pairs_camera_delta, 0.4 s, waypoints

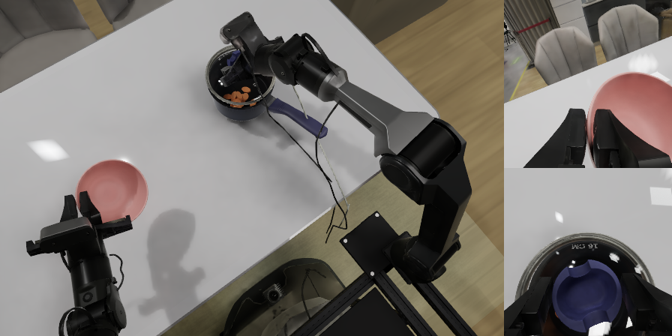R -27 -237 723, -45 -23 86, 74 -63 21, 59. L -313 60 580, -41 -77 48, 88 -20 42, 5. Camera 772, 0 -29 -96

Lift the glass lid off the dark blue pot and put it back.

R: position x=+0 y=+3 z=+11 rotation rx=+0.6 ry=-0.2 rz=-0.4 grip=-41 | L: position x=-16 y=+56 z=+68 rotation rx=-3.9 ry=+17.0 rz=-15.0 grip=-5
